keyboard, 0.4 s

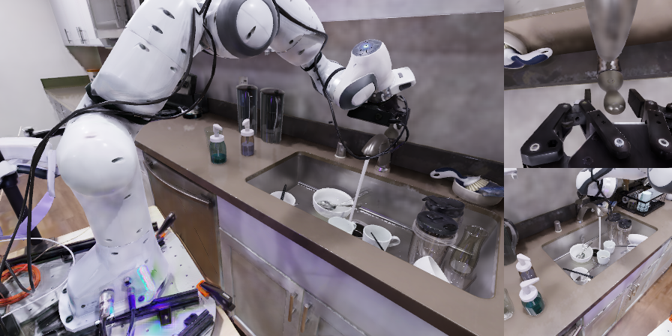R 490 261 834, 57 72 39, -57 0 82, 55. Camera 468, 0 46 89, 100 1 0

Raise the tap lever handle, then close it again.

-
